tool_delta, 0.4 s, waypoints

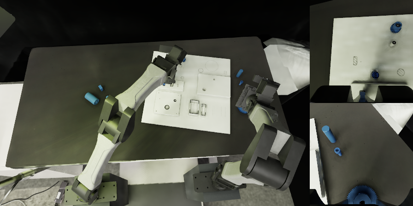R 390 852 351, 29 77 57, 90 0 -44, 53. L 32 838 468, 0 86 51, 99 8 -14, 7. Camera 877, -1 92 40, 100 1 0

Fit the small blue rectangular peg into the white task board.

R500500500500500500501 L497498506500502499493
